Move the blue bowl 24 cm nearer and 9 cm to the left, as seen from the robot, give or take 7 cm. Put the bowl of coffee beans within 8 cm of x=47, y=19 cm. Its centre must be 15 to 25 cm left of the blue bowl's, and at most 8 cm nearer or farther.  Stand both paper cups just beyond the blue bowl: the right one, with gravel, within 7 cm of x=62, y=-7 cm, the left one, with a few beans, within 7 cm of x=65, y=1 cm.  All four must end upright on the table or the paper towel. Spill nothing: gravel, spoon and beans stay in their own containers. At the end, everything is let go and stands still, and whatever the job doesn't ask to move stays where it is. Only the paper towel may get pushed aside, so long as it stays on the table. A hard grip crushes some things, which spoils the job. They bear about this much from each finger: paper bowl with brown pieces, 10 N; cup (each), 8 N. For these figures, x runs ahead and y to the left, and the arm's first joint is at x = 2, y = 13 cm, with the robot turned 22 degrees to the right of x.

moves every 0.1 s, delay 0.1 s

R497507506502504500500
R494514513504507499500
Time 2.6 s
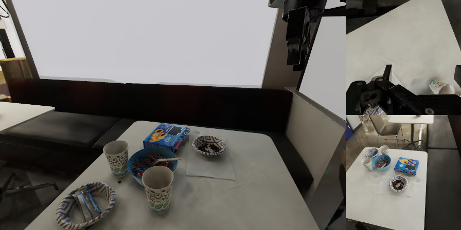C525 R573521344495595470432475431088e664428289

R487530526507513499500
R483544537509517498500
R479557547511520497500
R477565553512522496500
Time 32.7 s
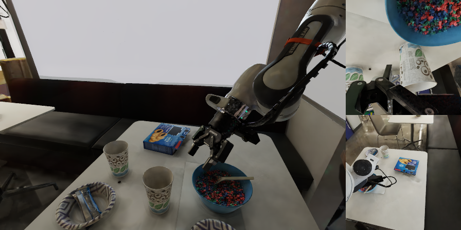C525 R514591345439571465540489409088e635472374

R466524491505488516500
R479518495503494510500
R489513497502498506500
R494509498502499503500
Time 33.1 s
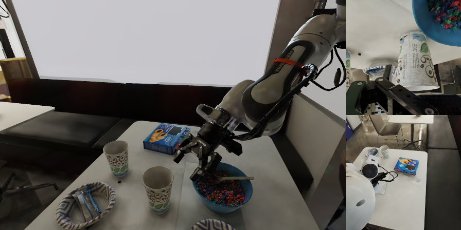C525 R506595343434564461548497413088e634486379

R497508498502499502500
R498507498502499501500
R499507498
R499506498
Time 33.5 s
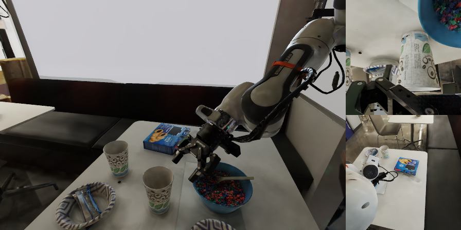C525 R506596343434564462549499413088e633488379

R499504498
hold
hold
hold
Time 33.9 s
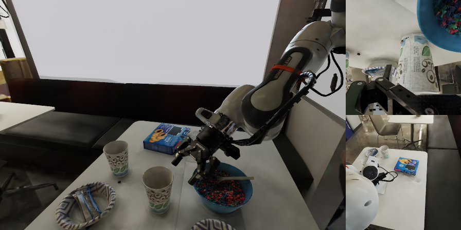C525 R506597342433564462550500413088e632489380

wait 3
R495504497500500501500
R489508493499500501500
R480513488499500502500
R474516485498500503500
R475514486
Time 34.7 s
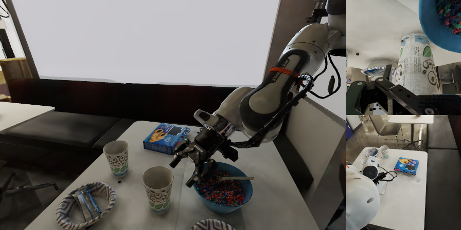C525 R502599340433563461550500413088e629492380

R477511488
R480507491
R483505493
R485503495
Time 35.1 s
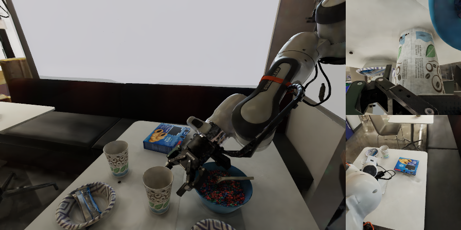C525 R496602336432561460550500413088e623496379

R488502496
R490502497
R491502497
R491503496
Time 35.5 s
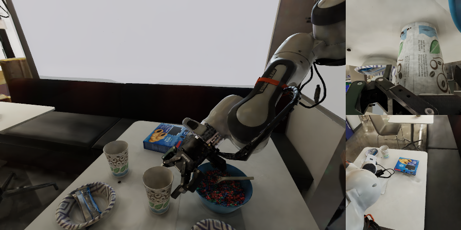C525 R493602335432561460550500414088e620497378

R491503496
R493503497
R496503499
R498503500
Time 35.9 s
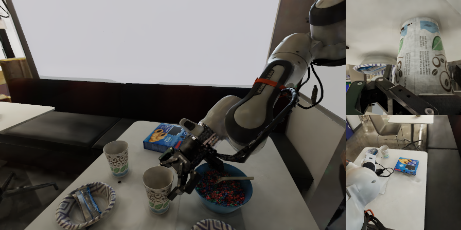C525 R491602333432561460550500414088e618497378

R499503501
R499503501
R499503501
R500503500
R500502500
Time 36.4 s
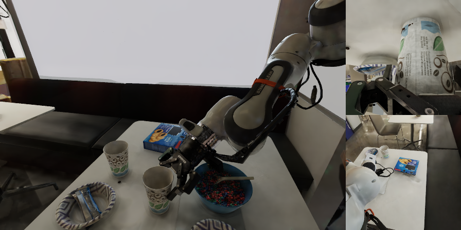C525 R491602334432561461550500413088e618497378

hold
hold
hold
hold
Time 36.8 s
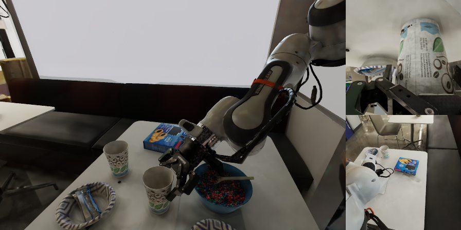C525 R490603334432561461549499413088e617498378

hold
R500500500501499500493
R500500500501499500493
R500500500501500500495
hold
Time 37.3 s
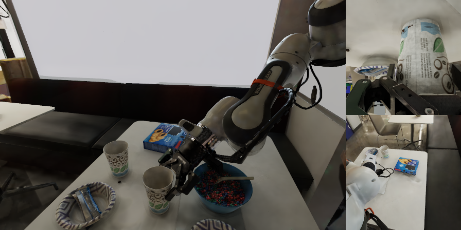C525 R490603334432562461549499413081e617498378

hold
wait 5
R499494499
R498490498
R497484497
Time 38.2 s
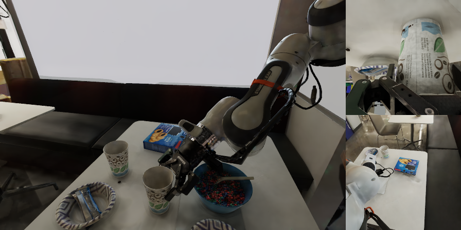C525 R490602334431562461549500413081e616497377

R497478496
R498472496
R500468496
R503474496
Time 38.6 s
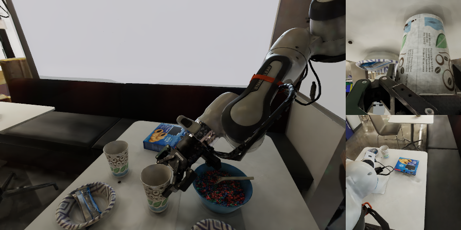C525 R488598334431562462550502413081e616493377

R505482496497500499500
R506488496497500499500
R506492496496500499500
R505493496496500499500
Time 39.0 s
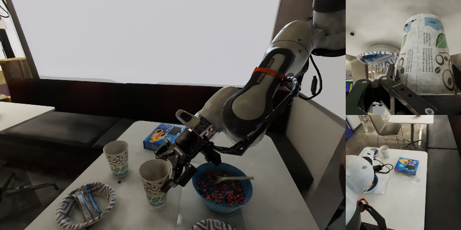C525 R488595334431562463550503413081e616490376

R505493496496501499500
R504493496496500499500
R503494497
R502496499
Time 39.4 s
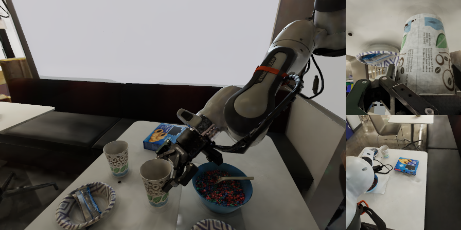C525 R489593333431562461549500413081e617490377

R500499500
hold
hold
hold
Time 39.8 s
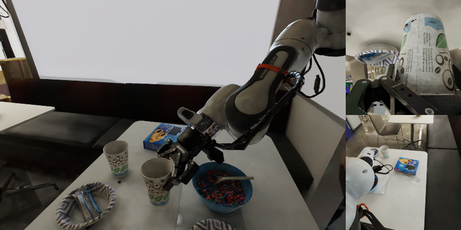C525 R490593333432561460549499413081e618490377

hold
hold
hold
hold
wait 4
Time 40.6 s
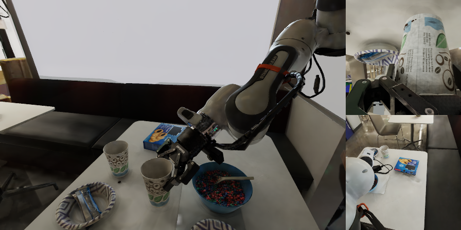C525 R489593333432561460550499413081e618490377

R499501501
R499501501
R499501501
R499501501
R500501510501502500500
R501502519501504500500
R504503533501507500500
R507503544500509500500
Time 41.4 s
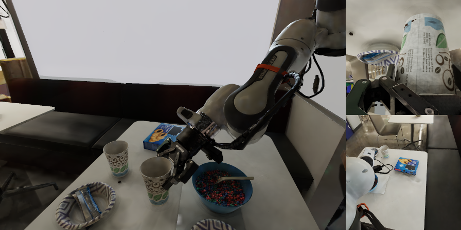C525 R489593336431562462548499412081e619490377

R508502542500509501500
R508504540500508501500
R507506534500507501500
R505506525500506501500
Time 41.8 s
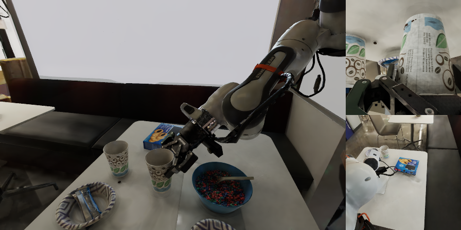C525 R491594349429562468540500409081e622490378

R503509518499505501500
R502511514499504501500
R502509510499503502500
R502510508
